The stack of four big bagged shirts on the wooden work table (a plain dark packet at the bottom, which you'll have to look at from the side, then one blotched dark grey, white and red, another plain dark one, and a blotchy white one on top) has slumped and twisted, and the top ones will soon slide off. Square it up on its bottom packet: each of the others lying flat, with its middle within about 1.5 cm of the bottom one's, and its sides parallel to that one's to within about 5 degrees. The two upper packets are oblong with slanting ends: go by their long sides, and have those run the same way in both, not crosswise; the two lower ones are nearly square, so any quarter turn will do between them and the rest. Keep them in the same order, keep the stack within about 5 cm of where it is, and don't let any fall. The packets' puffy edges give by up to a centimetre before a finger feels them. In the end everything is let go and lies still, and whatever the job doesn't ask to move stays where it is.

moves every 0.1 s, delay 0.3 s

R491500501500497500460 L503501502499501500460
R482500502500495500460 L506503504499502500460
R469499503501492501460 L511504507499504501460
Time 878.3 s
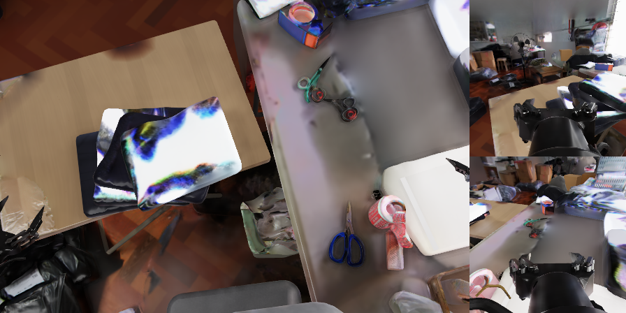C570 R630744347452556567581499559088e637720213 L380748314524529593597500475088e404746167

R461499504502489501460 L514506509498506501460e484486503
R451501505501486501460e507482513 L517507512497507501460e479482505
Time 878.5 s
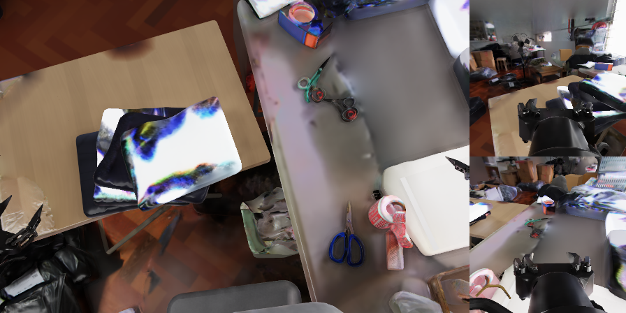C570 R628744347450556566579499561067e637719214 L381748314524529593597500474067e403746167

R443500506501484501467e509478518 L519511512496507501467
R438503506501483501484 L521511514496508501484
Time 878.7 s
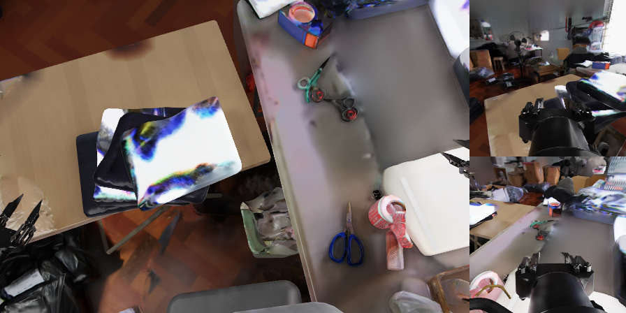C570 R621744348446555563576499566040e637718215 L384749316527530591596501471039e401745168

R436503506501483502500 L522510515497509501500
R435502506501483502500 L523509515497509501500
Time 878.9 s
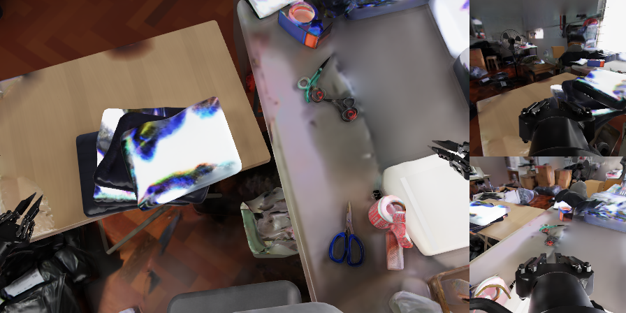C570 R610743349438554558568499573009e639715218 L387750318532532589594501466008e397741170

R435502506500482501500 L523510515496509501500e476481517
R436505506500482501500 L523509516497509502500e475478518
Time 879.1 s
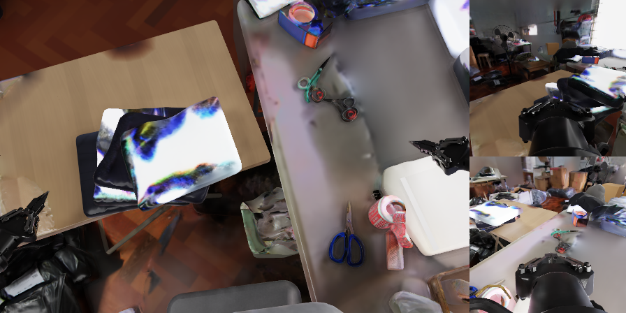C570 R597743351431552550558499581000e640710223 L391753321536535586592501461000e393739172

R438506507500483501500 L522511515497509503500
R439513505499484501500 L523512515496508502500
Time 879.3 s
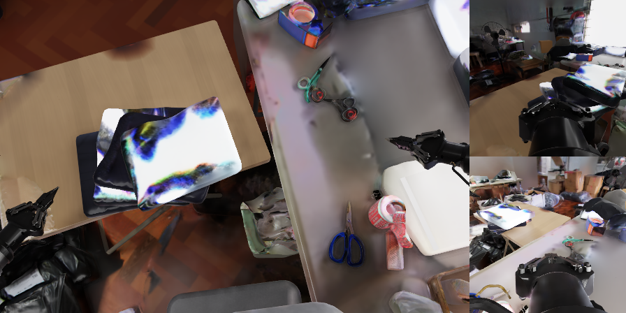C570 R583743352424550541548499588000e641703231 L396754324542537583589500455000e389737176

R439516505499483501500 L522510515496508502500
R440521504499483501500 L522510515497508502500
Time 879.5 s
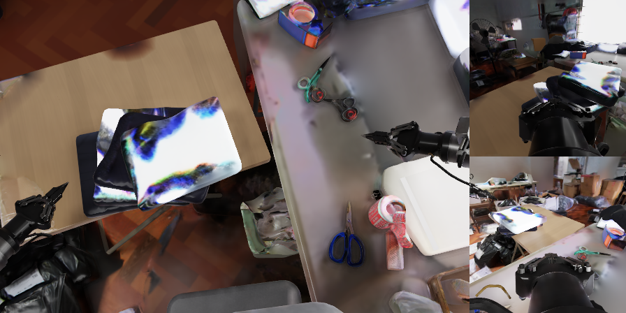C570 R569743354418548532535499594000e641692242 L401756327546540579586501449000e384732180

R441523506499484501500 L521509515497508502500
R441523506499486501500 L521510515497508502500
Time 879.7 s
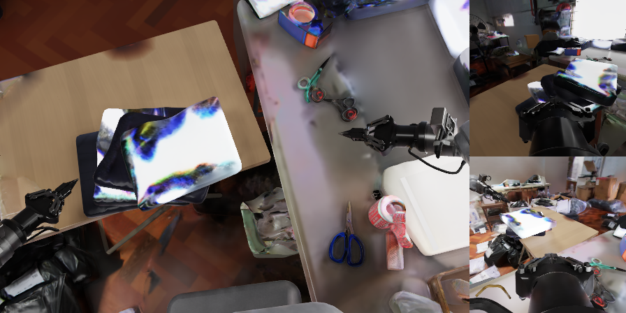C570 R556744355414547521524499597000e637681255 L406758330550543575583501444000e380729184

R441523506500487501500 L521509515498507502500
R444522506500488501500 L519509514498506502500
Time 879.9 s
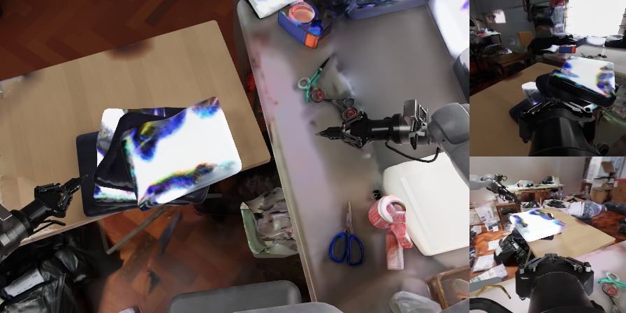C570 R543748356412546510511499599000e630675269 L410760333554545571580500439000e377726190

R447523507500490501500 L519508514499505502500
R456522507500493501500 L515506512499504501500
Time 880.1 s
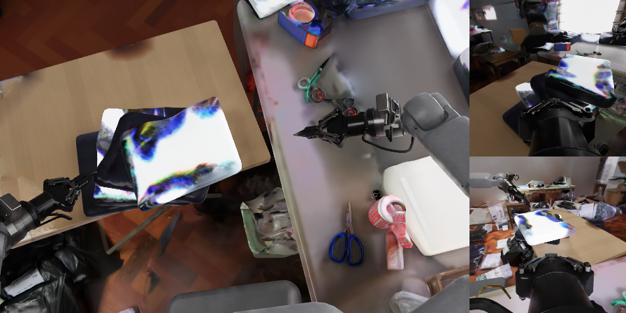C570 R530752357411545501501499600000e622674282 L415762336557547567576500435000e374723195

R463521505499494500500 L514505510499503500500
R473516505500496500500 L509504508
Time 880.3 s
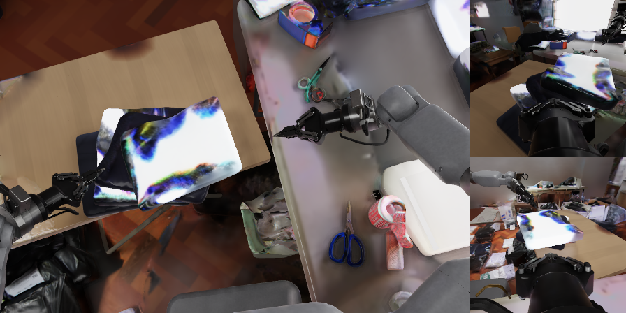C570 R519756358410544494493499600000e614676291 L419764338559549564573501432000e373723200

R479511504500497501500 L508503505499502500500
R491506503 L504502502
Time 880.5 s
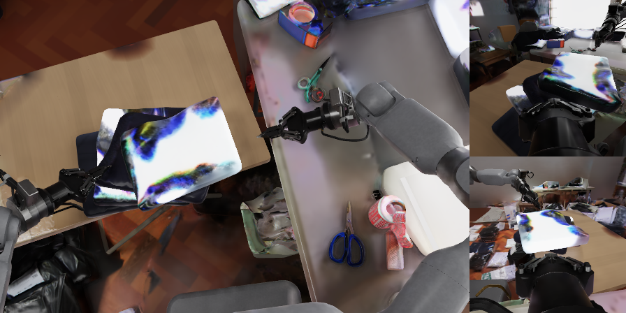C570 R510761359411544489487500599000e607679298 L422765341561549562571501430000e373724204

R497502501
hold
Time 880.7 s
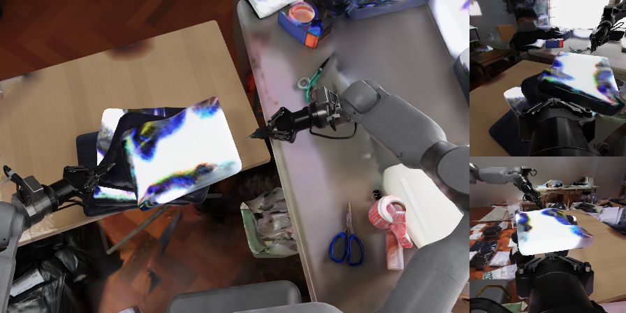C570 R504764360411543486484500599000e603682302 L424766342561550561570501429000e373726206

hold
hold
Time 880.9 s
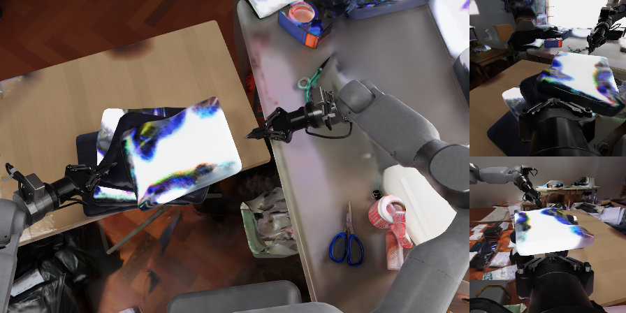C570 R503765360411543485484500599000e601683303 L425766342562550561570500428000e373727207

hold
hold
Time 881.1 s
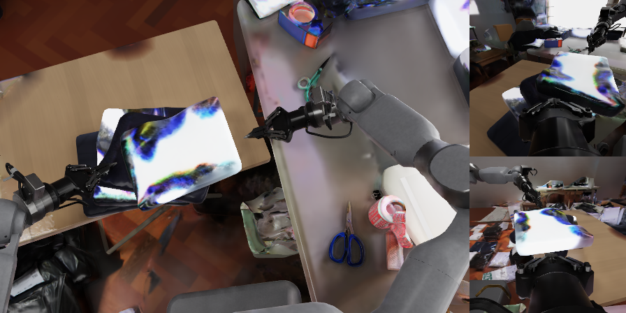C570 R503765360411543485484500599000e601683303 L425766342562550561570500428000e373727207

R491503497 L507504503
R482506494 L514507505
R477508490 L519508506
R478509490 L520506506
R482506490 L518502502
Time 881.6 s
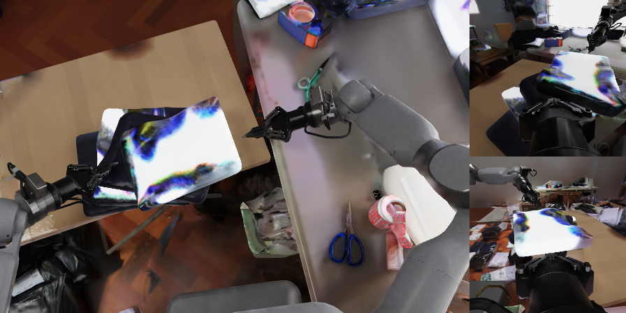C570 R501765360411543486484500599000e600683303 L426767343561550561570500429000e374728208

R486503488 L516499498e498496499
R490501486500502499500 L505498504501503500500e497496508
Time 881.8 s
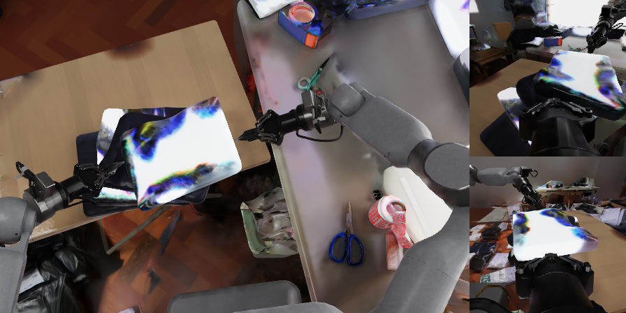C570 R496767359411543486484500599000e599683304 L429769344561550561570500429000e375730209

R488500482500504500500 L500498510501506500500
R482498474499504501500 L494498518501507499500
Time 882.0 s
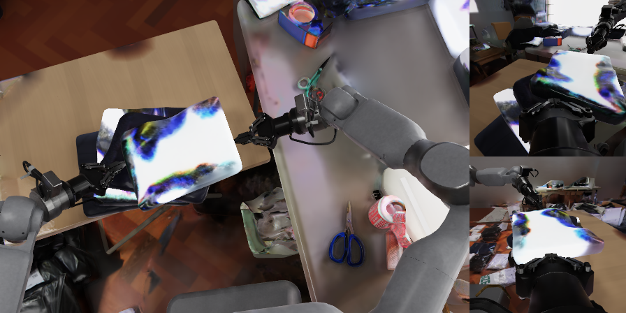C570 R493768357411543486485500599000e598683305 L431770345561551561571500429000e375731210

R480499468498505501500 L492499522500509498500
R476498465499505501500 L492499525500509498500
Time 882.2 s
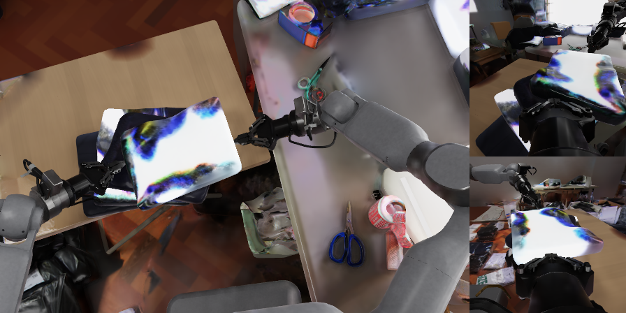C570 R493768357411544490489499599000e600682303 L431770346561551560569501428000e375731212

R473498463499505501500 L493499527500509499500
R472498464498505500500 L496500525500510499500
